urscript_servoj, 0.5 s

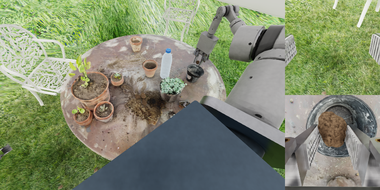R joints -107 46 133 -76 61 102 66, 398 -775 147, 0 0 -100, -100 1 0, 31. L joints 75 104 -95 -78 10 43 -19, 602 450 41, 73 2 -68, 2 -100 -1, 81. Torso joints 154. Base. Head -36 54. Camera 47 -36 777, 46 -35 -82, -59 -81 1
servoj([-1.8648, 0.8001, 2.3235, -1.3207, 1.0583, 1.7822, 1.1537]) # right
rq_move(156) # right
servoj([1.3028, 1.8104, -1.6597, -1.3629, 0.1793, 0.7544, -0.3302]) # left
rq_move(0) # left
set_torso([0.154])
set_base([0.000, 0.000, 0.0000])
set_head([-0.6198, 0.9488])

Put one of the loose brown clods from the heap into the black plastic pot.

servoj([-1.8648, 0.7963, 2.3196, -1.2932, 1.0563, 1.7693, 1.1340]) # right
rq_move(164) # right
set_base([0.000, 0.000, -0.0001])
